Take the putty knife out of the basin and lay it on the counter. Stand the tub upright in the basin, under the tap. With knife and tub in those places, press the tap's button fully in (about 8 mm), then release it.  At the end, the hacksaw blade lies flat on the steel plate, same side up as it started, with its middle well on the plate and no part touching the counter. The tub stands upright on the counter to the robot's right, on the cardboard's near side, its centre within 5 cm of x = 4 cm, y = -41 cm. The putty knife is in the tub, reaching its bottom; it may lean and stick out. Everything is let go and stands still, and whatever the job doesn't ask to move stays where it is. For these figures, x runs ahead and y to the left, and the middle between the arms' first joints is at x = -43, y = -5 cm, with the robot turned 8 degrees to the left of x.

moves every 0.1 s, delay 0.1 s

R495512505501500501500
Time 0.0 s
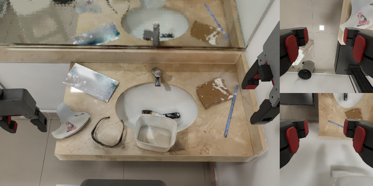C560 R598686350500600500498500600106e594601288 L389753354499600500600501500106e353689322

R490524509501499502500
R482540515502499503500
R477554521503498505500
R476558524504498505500
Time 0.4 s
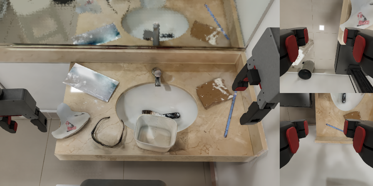C560 R591702356495600503497497600106e592601287 L389753354499600500600501500106e353688322

R475558523503499505500
R475558522503499504500
R475558524503498504500
R474559522503498505500
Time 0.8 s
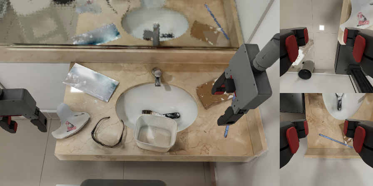C560 R580727366489599506494493600106e590604292 L389753354499600500600501500106e353688322

R476558521503498505500
R476558522503498505500
R475558522503499505500
R476559522503499504500
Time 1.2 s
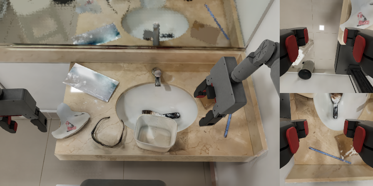C560 R568752375482598511492488599106e590612304 L389753354499600500600501500106e353688322

R476560522502499504500
R475558521502499504500
R474559522502499503500
R475560520
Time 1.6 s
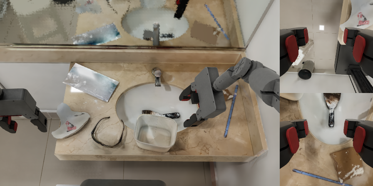C560 R557777385477596513490484598106e589626318 L389753354499600500600501500106e353688322

R474559519
R480547514
R487534510
R494517505
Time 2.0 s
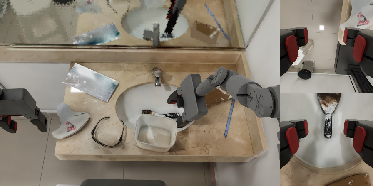C560 R546797391476596513490484598106e584642327 L389753354499600500600501500106e353688322

R501503503
R503500500
R503500501
R504500501
R503500501
hold
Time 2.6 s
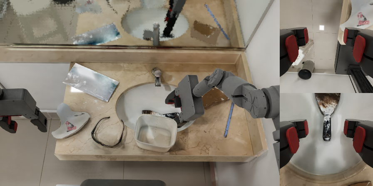C560 R546798391476596513490484598106e583645328 L389753354499600500600501500106e353688322

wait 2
R498505502
R497511503
R495517505500501500487
R493522506500501500487
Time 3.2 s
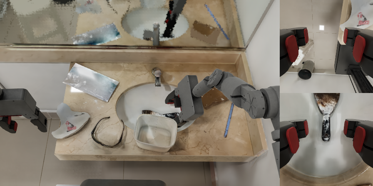C560 R545802393476596513490484598083e583649329 L389753354499600500600501500106e353688322

R494522505500500500496
R495522504500500500494
R497517502500500500478
R499512500499500500485
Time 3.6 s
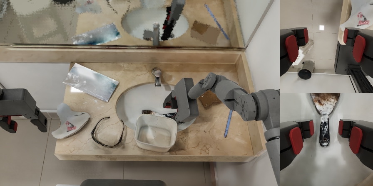C560 R543811395476596513490484598039e582657331 L389753354499600500600501500106e353688322

R500510499
R500508501500500500477
R500508499500500500468
R500500500
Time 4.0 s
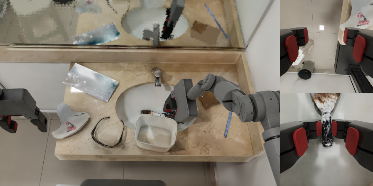C560 R542813396476596514491484598028e581659332 L389753354499600500600501500106e353688322

R500500500500500500508
R499495504
R500494502500500500515
hold
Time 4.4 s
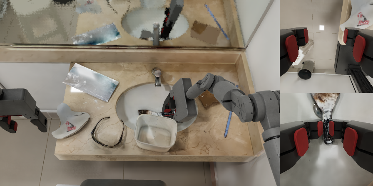C560 R541811396476596514490484598029e581659331 L389753354499600500600501500106e353688322

hold
hold
hold
R500500500500500500515
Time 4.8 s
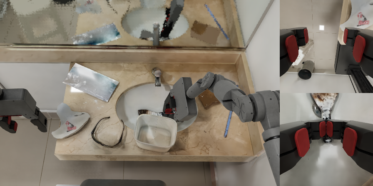C560 R541810397476596514490483598019e581659331 L389753354499600500600501500106e353688322

R500500500500500500508
hold
hold
R500500499500500500510
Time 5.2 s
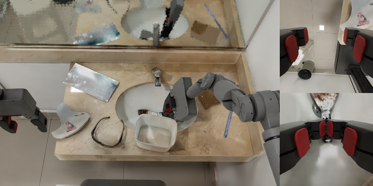C560 R541810397476596514490483598021e581659331 L389753354499600500600501500106e353688322

R501501499500500500508
R501501498500500500490
R501502496500500500487
R502501497500500500495
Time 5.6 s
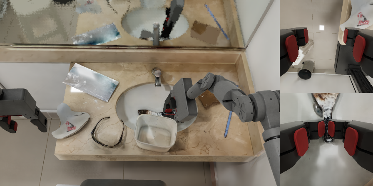C560 R542812395476596513490484598012e581658331 L389753354499600500600501500106e353688322

R502501498
hold
hold
hold
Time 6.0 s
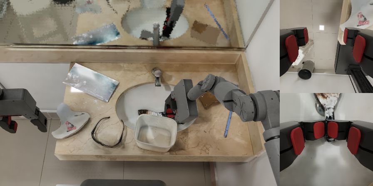C560 R543812395476596513491484598002e582658331 L389753354499600500600501500106e353688322

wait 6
R500495500
R500489500
R500481500
R500475500
R500479500
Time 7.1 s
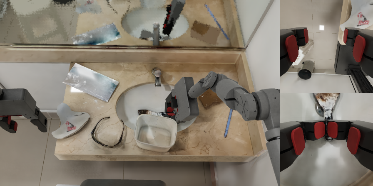C560 R543804395476596514491484598002e582653330 L389753354499600500600501500106e353688322

R500485500
R500492500
hold
hold
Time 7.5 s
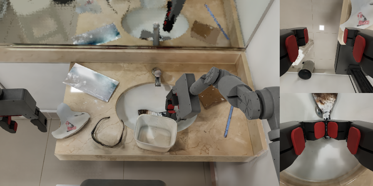C560 R543800395476596514491484598002e582649329 L389753354499600500600501500106e353688322

hold
R499502501500500500509
R498504501500500500509
R496506502500499499525
R494508502499499499525
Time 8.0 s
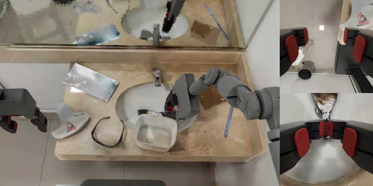C560 R542802396476596514490484598029e581651329 L389753354499600500600501500106e353688322

R493509502499498499519
R494509502500498499531
R495509502500499500520
R495509502499499500528
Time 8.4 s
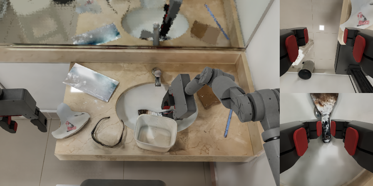C560 R539805396477596513488484598062e579657330 L389753354499600500600501500106e353688322

R496510502499499499508
R496511500499499499519
R498511500500499500493
R500512500
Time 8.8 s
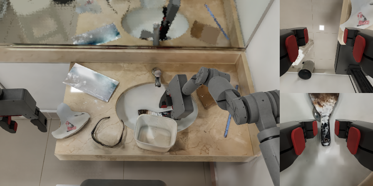C560 R537809397477597511487485598048e578662331 L389753354499600500600501500106e353688322

R500511500500500500506
R500511499500500500488
R500509500
R500507500500500500494
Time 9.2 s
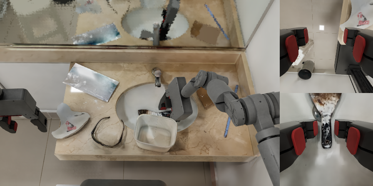C560 R537813397477597511486485598058e578665331 L389753354499600500600501500106e353688322

R500505500500500500476
R500504500500500500493e506504502
R500504500500500500496e506504502
R502504500500500499484
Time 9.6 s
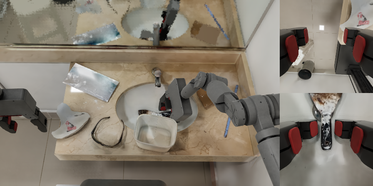C560 R537816397477597512486485598023e579667332 L389753354499600500600501500106e353688322

R500503500500500500496
R500503500
hold
hold
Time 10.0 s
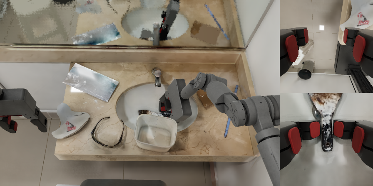C560 R537817397477597511486485598008e579668332 L389753354499600500600501500106e353688322

hold
R499500500
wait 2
R499500500
hold
R499493499
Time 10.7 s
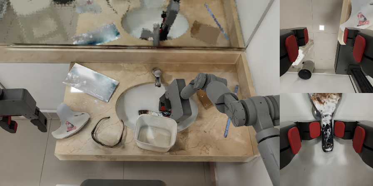C560 R537817397477597512486485598006e579667332 L389753354499600500600501500106e353688322

R500487499
R500481500
R499476501
R499480501
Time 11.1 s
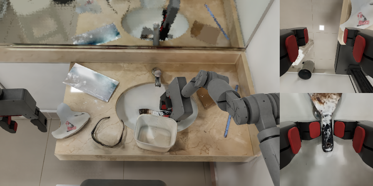C560 R538810397477597512486485598005e579663332 L389753354499600500600501500106e353688322

R499485500
R500492500
Re504500501
hold
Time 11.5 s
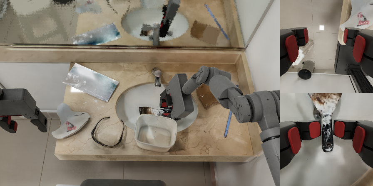C560 R537806397477597511486485598005e579659331 L389753354499600500600501500106e353688322

hold
hold
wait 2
R500488499
R501476499
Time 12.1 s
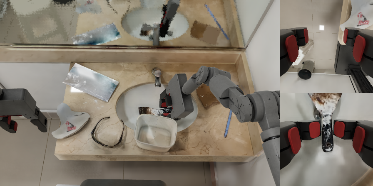C560 R538805396478597511486485598005e580655330 L389753354499600500600501500106e353688322

R503459497
R503445495
R503441495
R503441497
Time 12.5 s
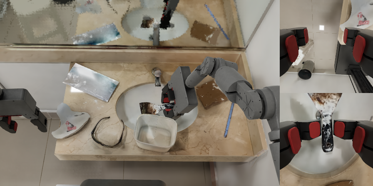C560 R538787395477597511486485598005e580644327 L389753354499600500600501500106e353688322

R506444495500498500500
R508445493500497499500
R512453489499492499500
R517459487499488499500
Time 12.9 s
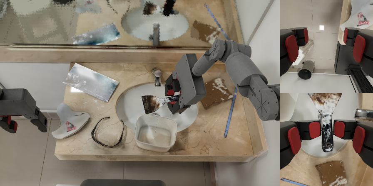C560 R541761391477597509480486597005e583630320 L389753354499600500600501500106e353688322

R523467484498482498500
R528474481498478497500
R533483476498473496500
R538489472497469496500
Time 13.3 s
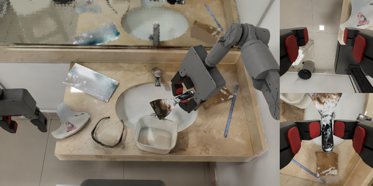C560 R552750385480598501454489588005e588626319 L389753354499600500600501500106e353688322

R539494473497468496500
R537498473497468496500
R530509477497474497500
R524517480497480497500
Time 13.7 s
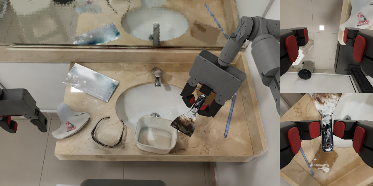C560 R569749372489599488417497555005e592626320 L389753354499600500600501500106e353688322

R515528485499487498500
R507537489499492499500
R502543494500496499500e509511509
R499548494e511515511
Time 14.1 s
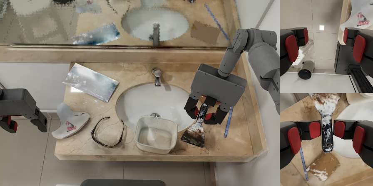C560 R572764367493599485410500543005e593629322 L389753354499600500600501500106e353688322

R499541497
R499534498
R499521499
R499511500
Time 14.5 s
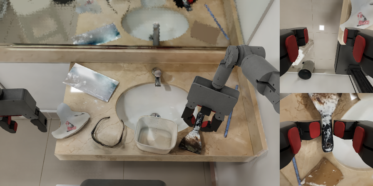C560 R572778366493599485410500543005e596634325 L389753354499600500600501500106e353688322

R500505500e507504503
Re508502502
hold
hold
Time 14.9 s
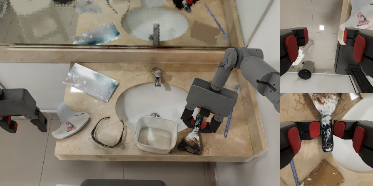C560 R572780365493599485410500543005e597635326 L389753354499600500600501500106e353688322

hold
hold
R500500500500500500510
R500499500500500500510
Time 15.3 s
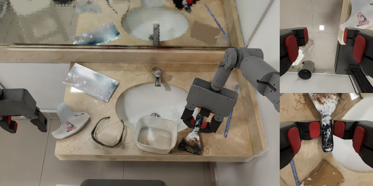C560 R572780366493599485410500543007e597635326 L389753354499600500600501500106e353688322

R500498500500500500526
R500497500500500500529
R499491499500500500526e509497499
R498485499500500500533e509494497
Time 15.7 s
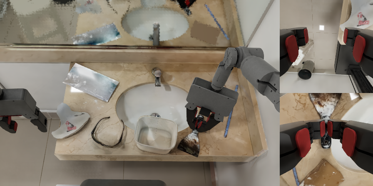C560 R571778365493599485410500543054e598633325 L389753354499600500600501500106e353688322

R497465497500500500527
R493446495500500500533
R488444493500504501523
R486449491501507501525
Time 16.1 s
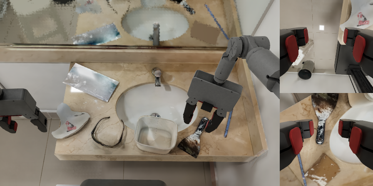C560 R570762364492599485410500544088e599627321 L389753354499600500600501500106e353688322

R482462488501514501513
R479473487501521501513
R474485484502528502500
R471494482503533503500
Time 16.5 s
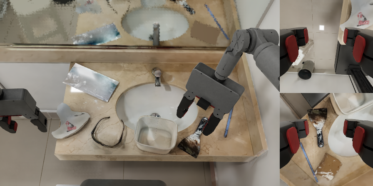C560 R559747358487599491428497570106e598614309 L389753354499600500600501500106e353688322

R469497481503534503500
R470497483503535502500
R470497484504536502500
R469499481503536503500
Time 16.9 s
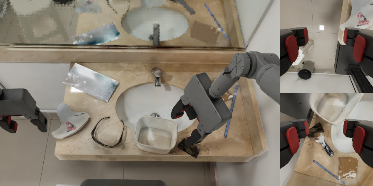C560 R546746349481598503474492596106e593603293 L389753354499600500600501500106e353688322

R469500481503532503500
R468500482503529502500
R467504481502518501500
R465507479501509500500
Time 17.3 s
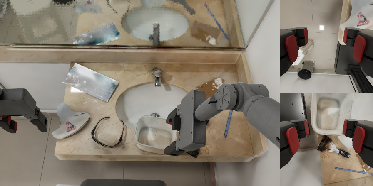C560 R535747342481597514512488599106e583598278 L389753354499600500600501500106e353688322

R472507483501503500500
R480507487
R490503494e498501501
R498501499e503500504
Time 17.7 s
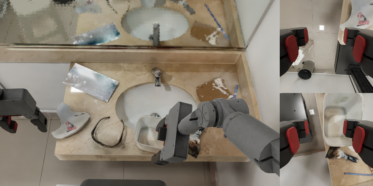C560 R523750334482597515517488598106e574599273 L389753354499600500600501500106e353688322

hold
hold
hold
R498507500500501500494
R496515500500502500494
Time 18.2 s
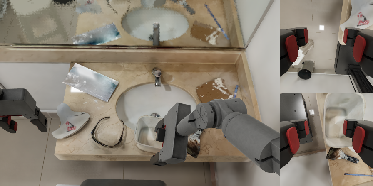C560 R523750335482597516517487598100e574599274 L389753354499600500600501500106e353688322

R494525500500502500485
R493532500500503500490e492510525
R494528502500502500488e495510526
R496523502500500500476
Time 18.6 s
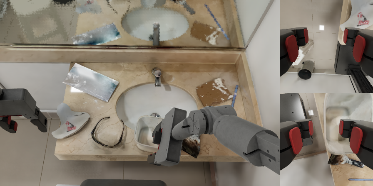C560 R521761335482597516521488597060e571602281 L389753354499600500600501500106e353688322

R497516501499500500495
R499508501499500500476
R499504500500500500484
R500502500
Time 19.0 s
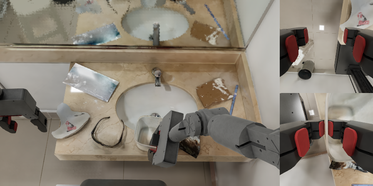C560 R520766336482597516521488597016e570605287 L389753354499600500600501500106e353688322

R500501500500500500489
R500502500500500500481e505501507
Re506501507
R500501500
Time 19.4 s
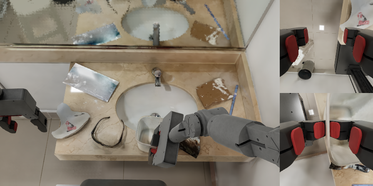C560 R520768335483597515521488597001e570605288 L389753354499600500600501500106e353688322

R499501500
hold
hold
R500501501
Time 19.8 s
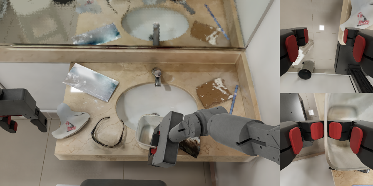C560 R520768335482597516521488597001e572605288 L389753354499600500600501500106e353688322

R501493501
R502485501e510493495
R503478502e513491492
R504474502
R503479502
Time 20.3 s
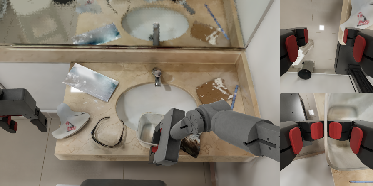C560 R521759336483597516521488597001e575603285 L389753354499600500600501500106e353688322

R502484502
R501492501
hold
hold
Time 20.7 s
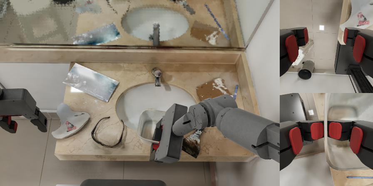C560 R522755336483597516521488597001e576601282 L389753354499600500600501500106e353688322

hold
R496498512500506500499
R493497523500513500499
R488497536500521500499
R486499547500527500500
